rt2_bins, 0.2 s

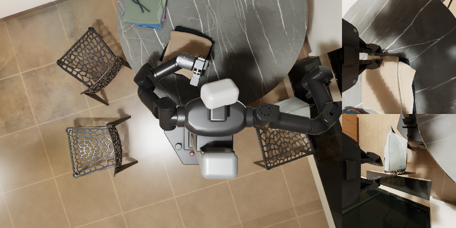R 118 -659 118, -34 -21 -92, 40 -91 6, 37. L 335 14 92, 20 -17 -97, 34 93 -9, 10. Camera 37 180 2004, -2 2 -100, 0 -100 -2

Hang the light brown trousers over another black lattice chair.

0 128 128 128 128 128 128 151 130 136 146 126 129 127 255
